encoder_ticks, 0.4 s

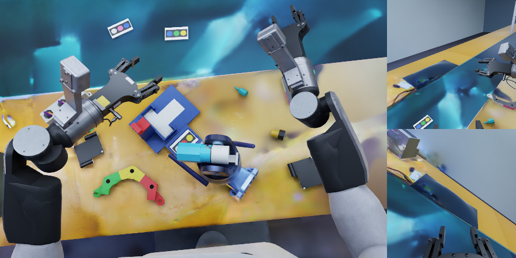R joints 2 23 -13 -102 -12 24 -4, 580 -237 197, 99 0 -16, 9 -82 57, 41. L joints 4 28 1 -122 -18 37 -38, 448 99 255, 65 -70 -29, -74 -67 -2, 63. Camera 151 -13 854, 25 3 -97, -9 -99 -6
2068,2310,1905,883,1906,2317,2004,41,2097,2363,2060,658,1839,2464,1615,63

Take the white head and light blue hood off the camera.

2021,2363,1875,909,1798,2180,1906,40,2098,2443,2079,706,1808,2372,1457,62
